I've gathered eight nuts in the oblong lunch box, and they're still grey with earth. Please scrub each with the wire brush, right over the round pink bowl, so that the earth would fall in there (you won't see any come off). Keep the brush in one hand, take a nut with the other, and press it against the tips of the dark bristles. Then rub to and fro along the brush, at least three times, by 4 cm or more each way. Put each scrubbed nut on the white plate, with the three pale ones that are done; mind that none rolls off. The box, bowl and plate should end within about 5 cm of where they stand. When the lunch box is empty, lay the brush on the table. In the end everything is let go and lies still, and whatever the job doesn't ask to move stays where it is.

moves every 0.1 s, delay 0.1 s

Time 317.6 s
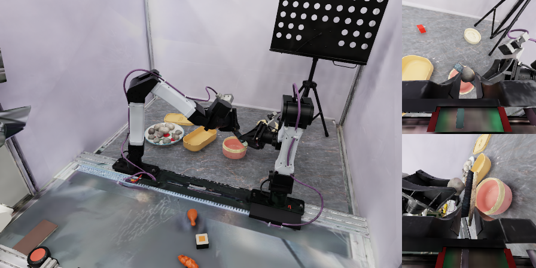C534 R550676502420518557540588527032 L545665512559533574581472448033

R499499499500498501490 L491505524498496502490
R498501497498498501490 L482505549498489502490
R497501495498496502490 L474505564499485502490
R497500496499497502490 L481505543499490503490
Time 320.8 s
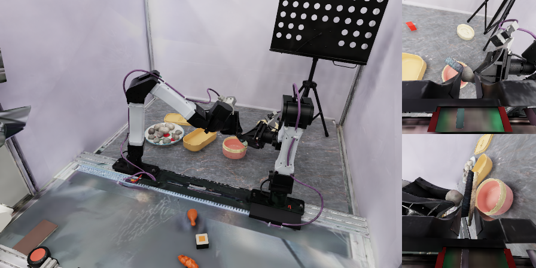C534 R550675502420517557539587528032 L546664510561533572579471447033

R497501495497497502490 L474506565498485503490
R498504498494500502490 L474502545499489504490
R500507500492502502490 L478498520498495506490
R501507502492503501490 L467499497486506515490
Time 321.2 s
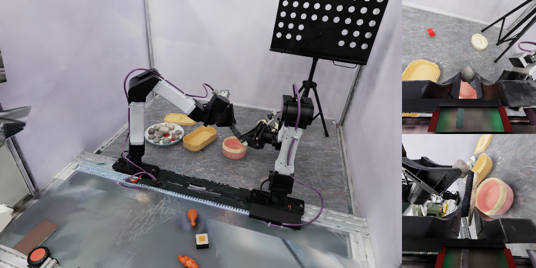C534 R550675501419518556539588527032 L539665528548534581587472460033

R501506502493503501490 L451498488474512522490
R501506503494503501490 L432497486465517522490
R502504503495503501490 L418499487460517520490
R501504503496503500490 L406513480457520521490
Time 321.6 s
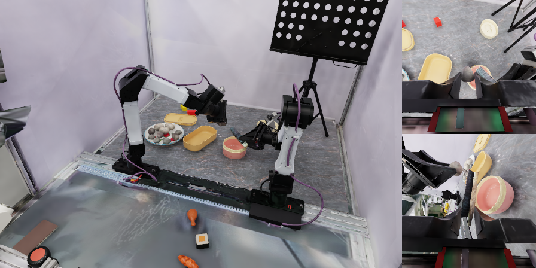C534 R549676501419519556538589525032 L523663529547559566588476459033

R501504503496503500490 L402524471455523523490
R501504503496503500490 L402525466455525522490
R501502502497502501490 L403518465455525520490
L406507471459524517490
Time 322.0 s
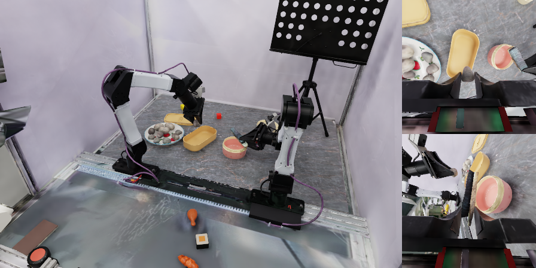C534 R550677501421520558539590521032 L493672529535588532590479460033

L410500478462523514490
L429502496473516511490
L446505510483509509490
L472501505490507503490
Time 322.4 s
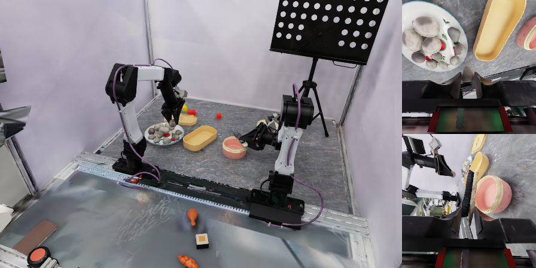C534 R550677501421521558538590520032 L468674533522597506590482460033

L488495499495506500490
L496493493496505498490
L499493491496504498490
L499493491496503498490
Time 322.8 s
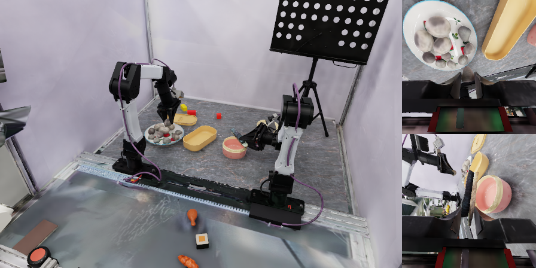C534 R550677501421521558538590520032 L465674535521598505589483457033

L500493491496503498490
L500494492496502498490
L501495493496501498490
L500497495497500498490
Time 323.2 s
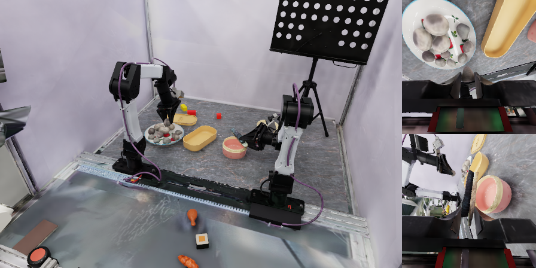C534 R550677501421521558538590520032 L465673533522597502588481455033

L500499497
hold
hold
hold
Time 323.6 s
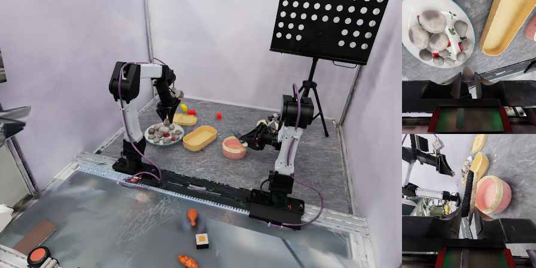C534 R550677501421520558538590520032 L465672533523597500587479456033

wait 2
R503506494497502494490 L500504506502490501490
R507512488493505488490 L500506512502481502490
R515513480492510478490 L498512519503466504490
R522512475492515469490 L495517525503454506490
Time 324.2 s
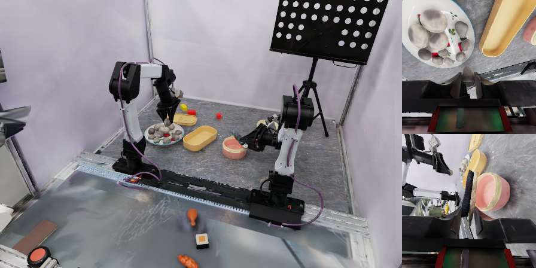C534 R551678499424528559545588517032 L466672534523597503591479465033

R529510476494519465490 L492522527503448507490
R533512476493521463490 L490525527502446508490
R535515481493524463490 L490527525502447508490
R537514486495525462490 L491529523502448508490
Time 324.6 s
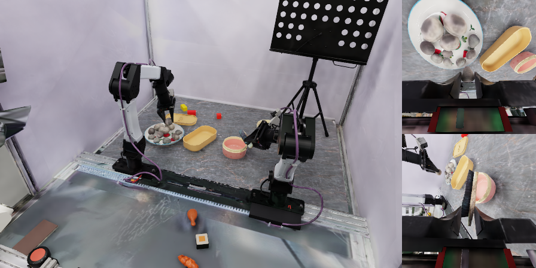C534 R557675494448546572572568509032 L464676541515598513598484509033

R538511493498528462490 L494536519502465506490
R541507499501531462490 L497542517503481504490
R540507503503534463490 L498543511502492503490
R539508504504536465490 L498540506501496503490
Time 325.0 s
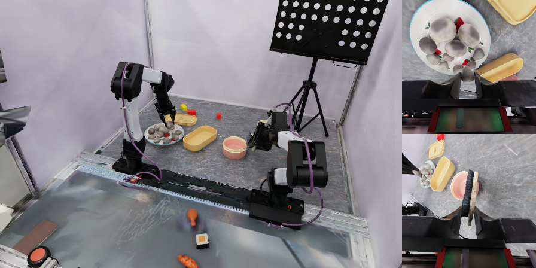C534 R560676492479556580592540496032 L464686544509599515594487533033

R536513503505537466490 L497534501499496503490
R535519502505538467490 L496530498498497503490
R531524499504533470490 L496523497498497503490
R527525497502528473490 L496517498499497503490
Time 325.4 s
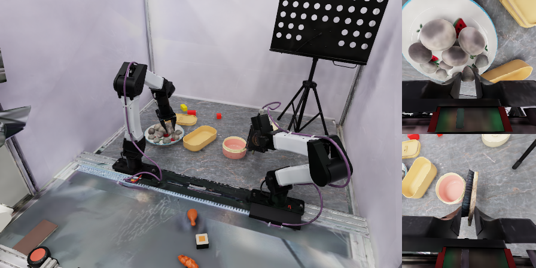C534 R560683491512557581597510479032 L463692544507599514593488534033

R516522498503517485490 L497514498499497503490
R504519501504507496490 L497514498499497503490
R502523499502503501490 L497514497499497503490
R503528495499501501490 L498514497499497503490
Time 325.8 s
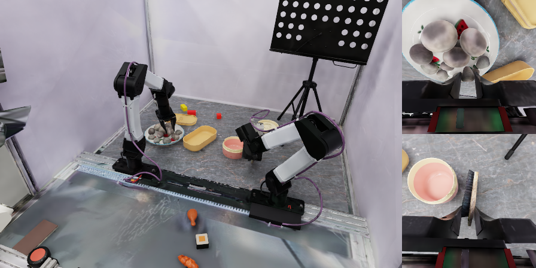C534 R561693490524558578596498472032 L463693544507599514593489534033

R503520496 L498513497499498502490
R503510498 L500508498
R503500502503502501490 L500504497
R505500500502503500490 L500504496
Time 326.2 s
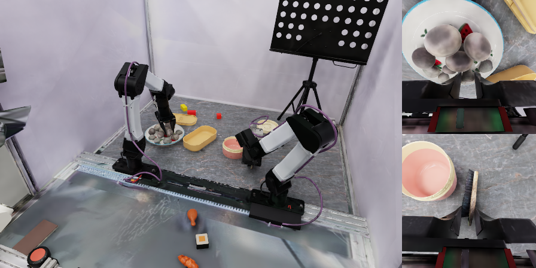C534 R560697489522560577596498474032 L462695544505599514593490536033

R507501499501503499490 L500504497
R508502498501503498490 L500503497
R507501498501503498490 L500503496
R506500499501503498490 L500503496
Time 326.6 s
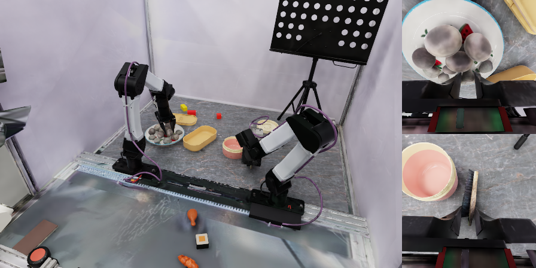C534 R560698488522560577596499474032 L462695544505599515593490536033

R506499500501503498490 L500503496
R505499500 L500503497
R504500500 L500503496
R503500499 L500503496
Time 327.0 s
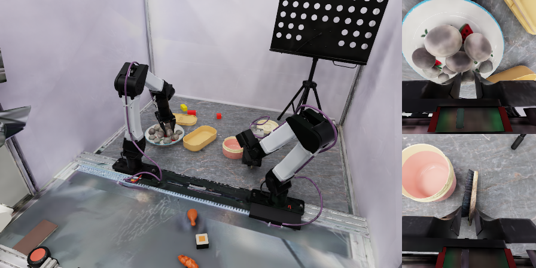C534 R561698489524559577596499471032 L462695544505599515593490536033

R502501499 L500503496
L500503496
L500503497
L500503496
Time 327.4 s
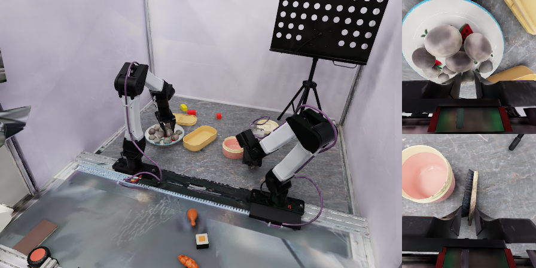C534 R562698489525558577596498471032 L462695544505599515593490536033

L500502496
R500501499499500500515 L500502496499500500514
R500500499499500500515 L500502496499500500508
R500500499499499500514 L500501496499500500507
R500499499 L500497499
R503491495496499498500 L498483497499501501500
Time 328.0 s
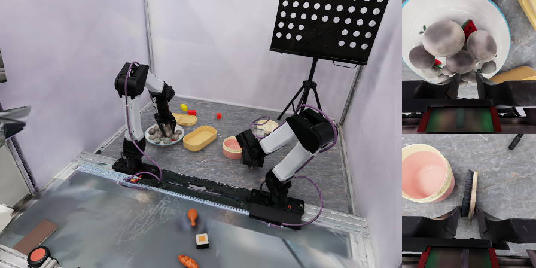C534 R562698488525559577596497471046 L462697543504599512592491537040

R505483490494499496500 L496471493497501501500
R505465491494499496500 L494453491497501501500
R502450494495499497500 L492436491497501501500
R498445501500499500500 L495432501503501499500
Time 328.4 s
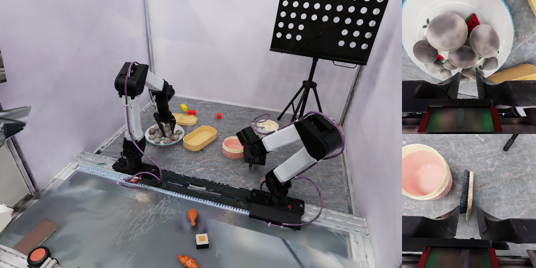C534 R563690487526560575596495471046 L461691541503600508593495538040

R494447506503499503500 L498435508507501498500
R496467503 L497456505506501499500
R498481502 L496472501503501500500
R498491500 L495482499
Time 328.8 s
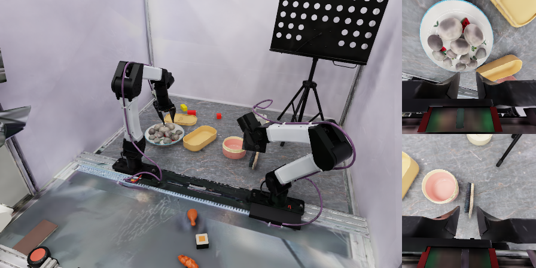C534 R562678488525559577596497471046 L462679543504599512592492537040

R498493501 L495483500
R496491502 L496483502503501499500
R496491503 L497483504504501499500
R495491503 L497484504504501499500
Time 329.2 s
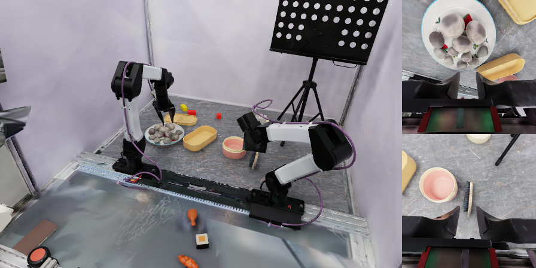C534 R563679488526560576596496471046 L461678542504599510592493538040

R496492503 L498488503504502499500
R497496502 L499493501
hold
hold
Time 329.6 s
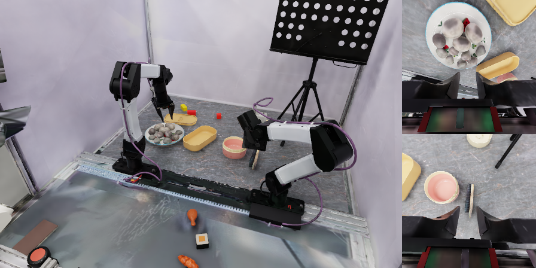C534 R562676489525558577596498471046 L461674543505599514593490536040

L500502501
L500502501
L500502501
L500502501
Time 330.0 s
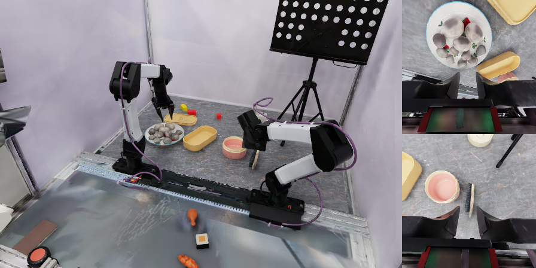C534 R561677489524559577596498471046 L461674543505599514593490535040

L501502501
hold
hold
hold
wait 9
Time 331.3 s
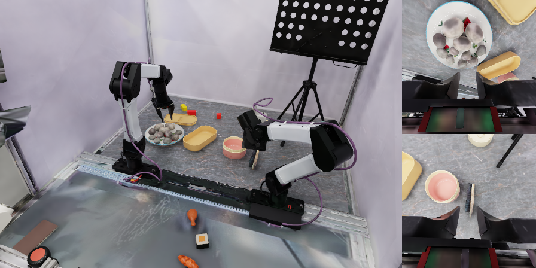C534 R561677489524559577596498472046 L461675543505599513593491536040

hold
hold
hold
hold
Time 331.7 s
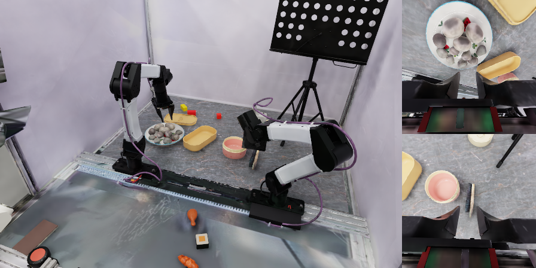C534 R561677489524559577596498472046 L461675543505599513593491536040

done
